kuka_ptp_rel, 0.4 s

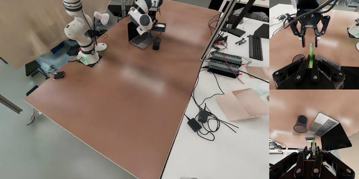R joints 1 9 27 -127 65 127 58, 433 -115 239, -20 77 -61, -97 -25 0, 42. L joints -16 26 -39 -118 -3 173 32, 417 -71 212, 14 -60 -79, -97 -23 0, 14. Camera 849 -1167 878, -28 49 -83, 88 47 -2

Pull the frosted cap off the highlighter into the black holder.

R: PTP_REL {A1 -0.04, A2 -0.06, A3 -0.02, A4 -0.03, A5 0.00, A6 -0.04, A7 -0.04}
R: GRIP(42.1)
L: PTP_REL {A1 0.10, A2 0.11, A3 -0.06, A4 0.12, A5 -0.11, A6 -0.19, A7 0.16}
L: GRIP(0.3)
